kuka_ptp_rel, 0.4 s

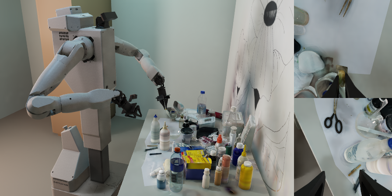R joints 10 -59 19 131 -1 -35 36, 407 -163 178, 43 51 -74, 90 -25 35, 47. L joints 38 63 -68 -115 6 47 37, 479 211 103, 30 -20 -93, -95 -16 -27, 9. Camera 1026 -1645 886, -33 88 -34, 94 35 0

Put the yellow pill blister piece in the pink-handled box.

R: GRIP(48.1)
L: PTP_REL {A1 -11.07, A2 5.42, A3 12.18, A4 1.55, A5 20.54, A6 2.50, A7 -13.42}
L: GRIP(0.0)
